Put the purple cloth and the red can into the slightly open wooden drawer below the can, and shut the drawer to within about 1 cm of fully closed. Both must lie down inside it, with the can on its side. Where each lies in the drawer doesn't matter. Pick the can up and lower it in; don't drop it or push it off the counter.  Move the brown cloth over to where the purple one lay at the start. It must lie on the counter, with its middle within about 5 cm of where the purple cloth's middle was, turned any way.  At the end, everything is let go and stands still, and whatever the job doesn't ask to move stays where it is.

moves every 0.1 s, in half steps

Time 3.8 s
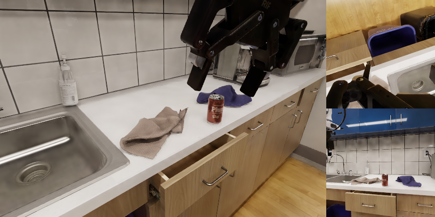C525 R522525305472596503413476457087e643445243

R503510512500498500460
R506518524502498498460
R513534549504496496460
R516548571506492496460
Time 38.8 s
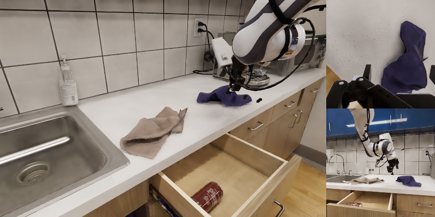C525 R561562435485585550490448585087e605459305

R485504579515512491500
R486506571515510491500
R486504561512510493500
R487506553510508493500
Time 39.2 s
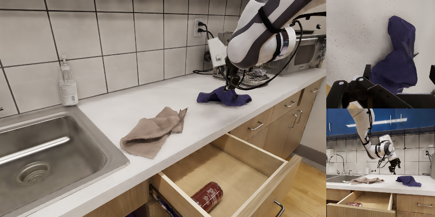C525 R561562442490583555492444583087e600463308

R487504547510506493500
R487504545510506493500
R487504543508506495500
R487504543508506495500
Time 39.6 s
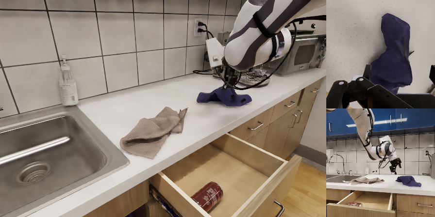C525 R560561445492582557494442582087e598465309

R488504537508504495500
R488506531506504494500
R487506523506502494500
R487506521504502494500
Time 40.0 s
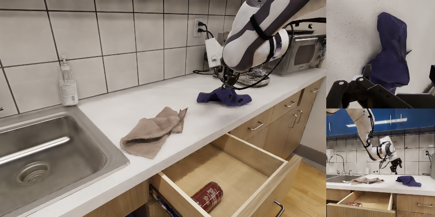C525 R560561447494581558494442581087e596466310

R487504519504502494500
R489504519504502496500
R489506515
R493506510
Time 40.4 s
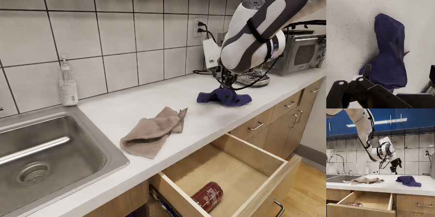C525 R559562449495580560494440580087e595468310

R498504506
hold
hold
R502496498
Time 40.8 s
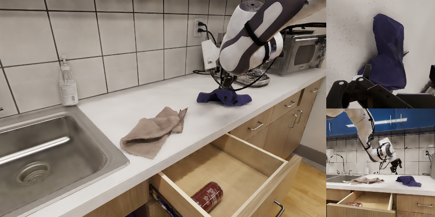C525 R559562450496580560494440580087e594469311

R502498496
R500498496
R500498496
R500498496
R500498496
R500498496
R500498496
R500498496
R500498496
R500500496
R500500496
R500500496
R500500494
R502502494
R502502494
R502504494
R500502496
R500502496
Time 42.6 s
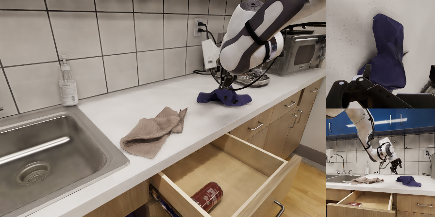C525 R559562450495580560494440580087e594468311

hold
hold
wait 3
R498510506
R495520512500502500500
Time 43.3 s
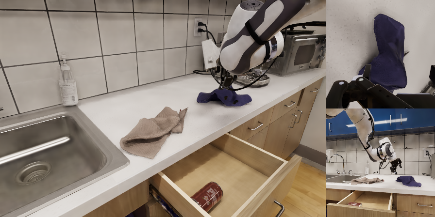C525 R559562449495580560494440580087e594468310

R488544525500506498500
R481566541502510498500
R479562543502510500500
R476570559504510500500
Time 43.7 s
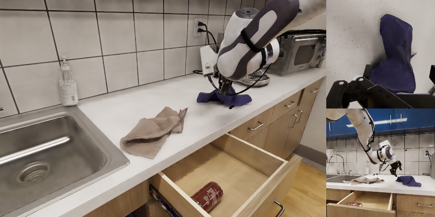C525 R558569450497581558496442581087e592472313

R476570567506508500500
R480558565506508500500
R484554565506506500500
R484548563506504500500
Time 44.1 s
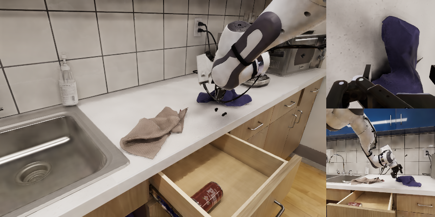C525 R557577455499581558498442581087e589480317

R484542559
R485532547
R485530543
R486526539
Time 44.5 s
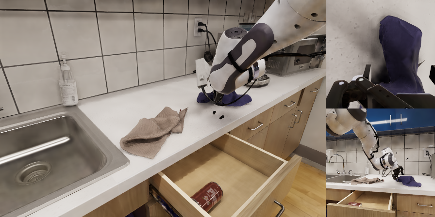C525 R557581459500581559498441581087e588485321

R484524535
R486524535
R486526533
R486526533
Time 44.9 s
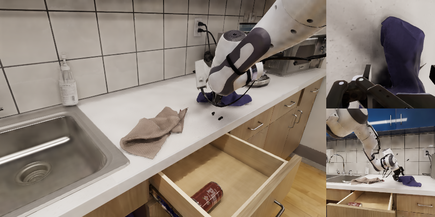C525 R557583461500581559498441581087e588487322

R486524531
R486522531
R486518527502500502460
R487516523502500502460
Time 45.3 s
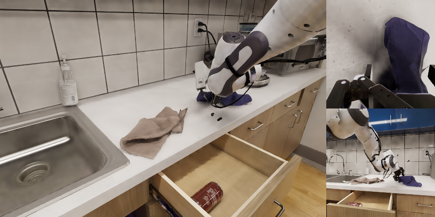C525 R557584462500581559499441581078e588489324

R487514521502500502460
R487514519502500500460
R489520515502500500460
R491528511500500500460
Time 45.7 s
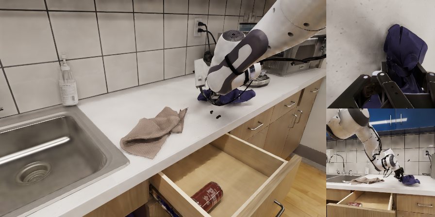C525 R556582464499580560499440580038e589489324

R494532508500500500460
R496534506498500498467
R496534504498500498475
R496532504498500498475
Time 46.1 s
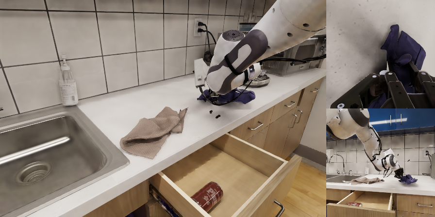C525 R556582464499580560499440580025e589490324

R496532504498500498475
R496532504
R496532506
R496532506
R496532506
R496532506
R496532504
R496532504
R496532504
R498532504
R498532504
R498532504
R498532504
R498532504
R498532504
R498532504
R498532504
R498532504
R498534504
R498532504
R498532504
R498534504
R498534504
R498522500
R500512496
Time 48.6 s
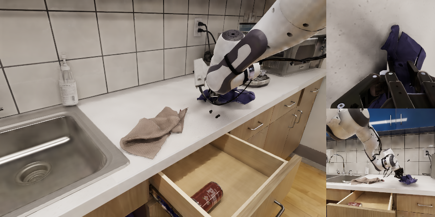C525 R555582464499580560499440580025e589489324

R501482482
R504454466498496498490
R500422438494484496490
R498396410490472493490
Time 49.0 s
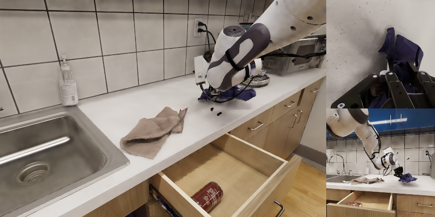C525 R555577462498580560496440580024e590485322

R492392379485464491490
R489396357483458491490
R491424353482460493490
R497450358486462493490
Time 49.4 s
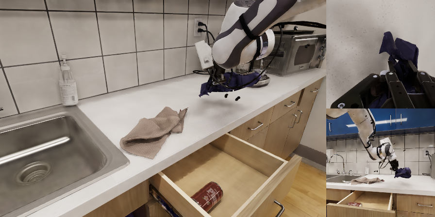C525 R551563447490584553481446582024e596469312

R502472370488468493490
R506492376491472491490
R505502382493474492490
R505506384492476494490
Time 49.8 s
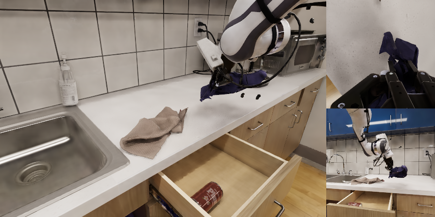C525 R550561430486588546468452582024e602459304

R506504410496480496490
R506502412496482496490
R504500410498480496490
R500502402498480496490
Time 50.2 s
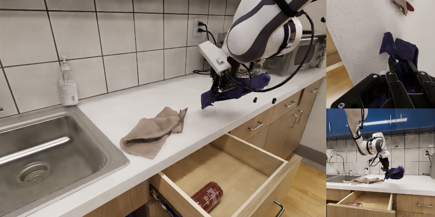C525 R549563417484590541460456581024e605455299

R501500420500482498490
R501500418500482498490
R501500416500482498490
R500502408500480498490
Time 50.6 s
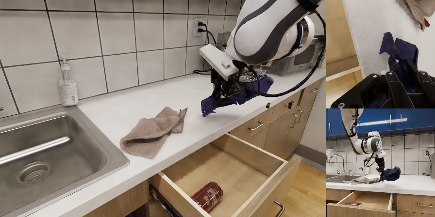C525 R548565405482592536453460579024e609451293

R501500424502484500490
R499500422502482500490
R499500418502482500490
R498502410500480500490
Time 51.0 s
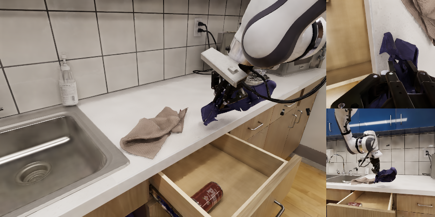C525 R546566393481593532446463575024e612448288

R499500428502484500490
R499500424500484500490
R497500420500482500490
R496504410500480500490
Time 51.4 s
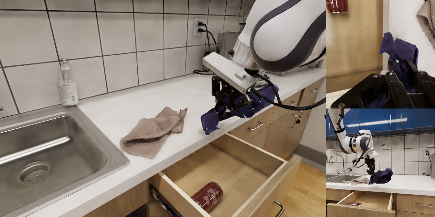C525 R545567381480594528439466571024e615446283

R499502426500484502490
R499504424498484502490
R499508422498482502490
R499512420498482502490
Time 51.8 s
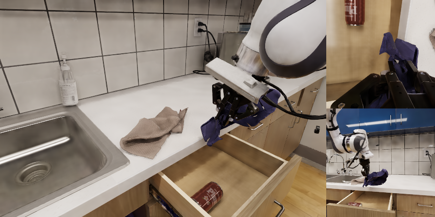C525 R544569369479595523432468566024e617445279

R501526418498480500490
R503538420498476500490
R504532442500482502490
R507546460502482502490
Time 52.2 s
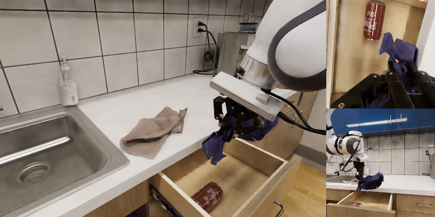C525 R544575357478596518425472560023e618444277

R510560473502480502490
R509552487502484502490
R510568499504484500490
R511580509504484500490
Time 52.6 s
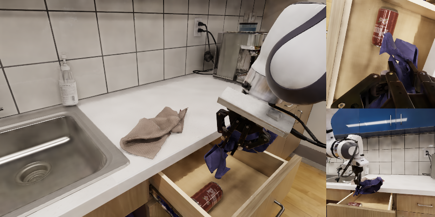C525 R546582352476596513420473554023e615445278

R509576513506486500490
R517584521506482498490
R524590528506476498490
R520570533506482498490
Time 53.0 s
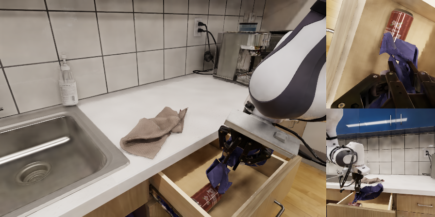C525 R548594351475596510415473545023e609448285

R527568546506474498490
R533568552506466498490
R544570559508458501490
R552576561506452500490
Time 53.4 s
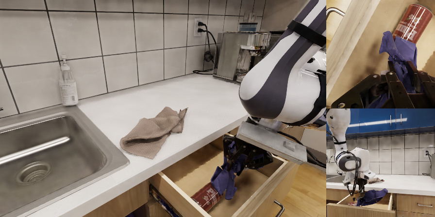C525 R553601355474596506408473528023e608451293

R550578559504450500490
R549582553502450500490
R538574540502464500490
R530572536500464500490
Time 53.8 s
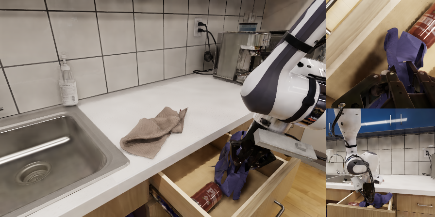C525 R560608360472596501404472506018e610455303

R518562535500464500477
R510548535502466500486
R512538535502470500487
R514534531502472500487
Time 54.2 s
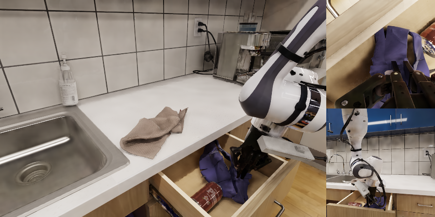C525 R561614363472596496405471490013e611459309

R516530529502476500490
R518530529502478500490
R520530527502480500490
R520532525502482498490
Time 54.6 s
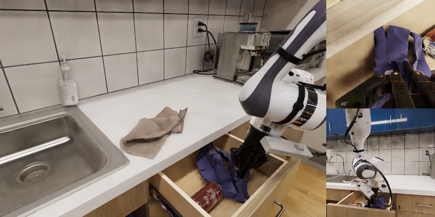C525 R562615365471595493407470480013e612461312

R520534525502482498490
R519532521500486498490
R519532519500490498490
R519530517
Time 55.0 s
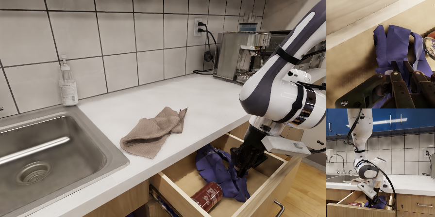C525 R562616366471595492408470474013e613462313

R519530515
R519530515
R519530513
R519530513
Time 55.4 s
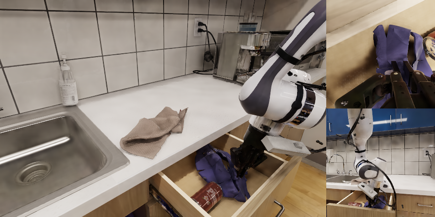C525 R562616366471595492409469473013e613462313

R519530513
R519528511
R519528509
R519526509
